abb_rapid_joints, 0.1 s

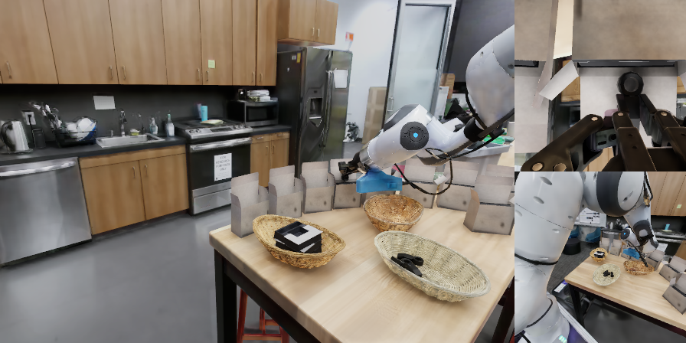R joints -39 29 23 -97 -140 174 131, 750 -204 123, 81 -26 -53, 30 95 0, 18. Camera 77 516 423, 84 -45 -31, -47 -88 1
MoveAbsJ [-39.4,29.3,22.8,-97.4,-140.3,174.2,130.7], vmax, fine, tool0;
g_MoveTo 17.6;

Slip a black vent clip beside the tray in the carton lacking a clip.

MoveAbsJ [-40.3,29.5,24.0,-98.3,-142.1,173.1,132.1], vmax, fine, tool0;
g_MoveTo 0.1;
